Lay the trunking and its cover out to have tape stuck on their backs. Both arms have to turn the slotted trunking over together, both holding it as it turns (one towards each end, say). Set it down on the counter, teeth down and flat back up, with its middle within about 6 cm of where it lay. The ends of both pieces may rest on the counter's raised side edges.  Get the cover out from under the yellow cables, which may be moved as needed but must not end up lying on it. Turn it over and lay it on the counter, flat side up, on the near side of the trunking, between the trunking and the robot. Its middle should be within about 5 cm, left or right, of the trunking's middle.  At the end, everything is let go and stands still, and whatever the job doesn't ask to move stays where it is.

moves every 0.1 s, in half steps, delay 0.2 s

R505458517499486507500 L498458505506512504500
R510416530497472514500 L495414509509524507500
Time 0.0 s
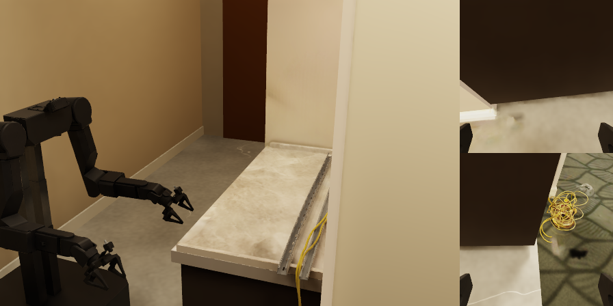C520 R401765637573555458459486410099e291740678 L454764765580555476461516409099e349740816

R518372532492466508500 L505370522510528498500
R523358529490466506500 L510362524512528497500
R525360535492466506500 L512360519510528498500
R523366538492464508500 L512362519510528498500
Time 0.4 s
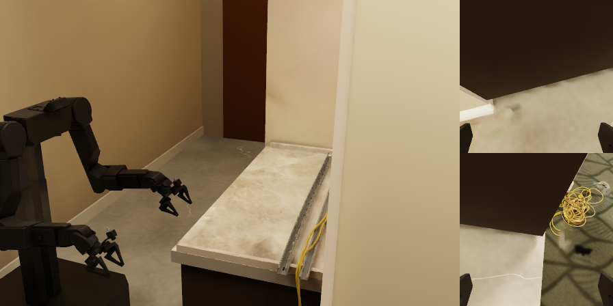C520 R401753644571564471477482404099e291738671 L451753766569565467445516418099e353737824

R519372535490466508500 L512366523512526497500
R521372535490466508500 L509370522513528499500
R519374540493466509500 L507372521513528499500
R519374535492466508500 L508374525513526499500
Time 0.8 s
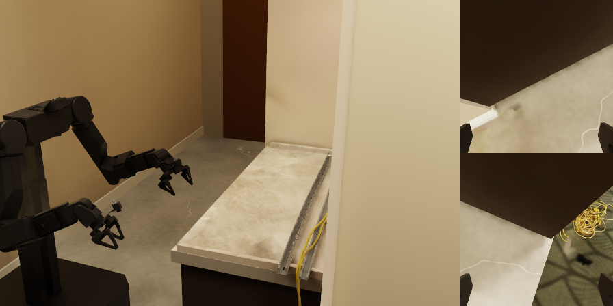C520 R404731652569571488503480402099e300731660 L450731768556571458428517433099e366728833

R517378534492466508500e561400397 L505378522513526501500e582394566
R516382532491468510500e546344355 L507380521513526501500e581378570
R507388523483466516500 L503388527520528500500
R507388527485466515500 L501390519514528503500
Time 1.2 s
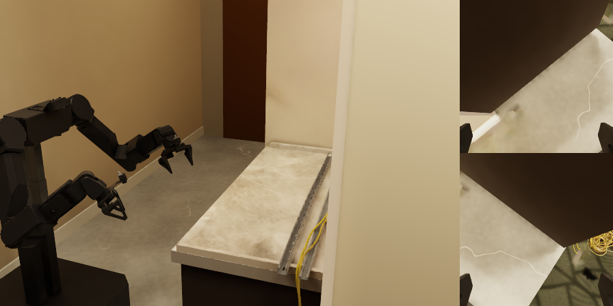C520 R408708662565576505529482406099e314717645 L449707771543576451415517451099e381712842

R512394534488468514500e550318427 L503398518516526506500e554334562
R512400528487468516500 L508398536521522504500e540312564
R513398514490472517500 L508394536519522503500
R517396519492474516500e539330490 L505400528518524506500
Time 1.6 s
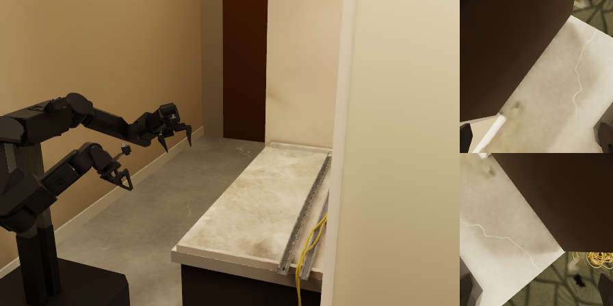C520 R408686671554583516555480419099e323681625 L447685772528582449405516474099e394684853

R517398519492474516500e535326505 L506402526516522508500e509326511
R517394515492474516500 L511398537518520508500
R521394515494476516500 L512398538516520506500
R524396527494474516500e528330557 L514400538516518508500
